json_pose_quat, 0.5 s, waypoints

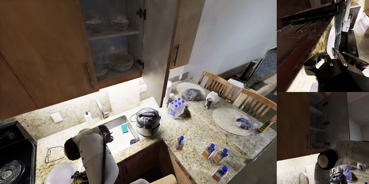R 438 314 30, 33 84 -43, 16 40 90, 27. Camera -94 -19 1199, 73 -29 -62, -36 -93 1
{"arm": {"position": [0.438, 0.314, 0.030], "rotation": [0.100, 0.159, 0.830, 0.525], "gripper": 0.027}}

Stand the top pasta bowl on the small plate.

{"arm": {"position": [0.438, 0.316, 0.033], "rotation": [0.099, 0.158, 0.827, 0.530]}}
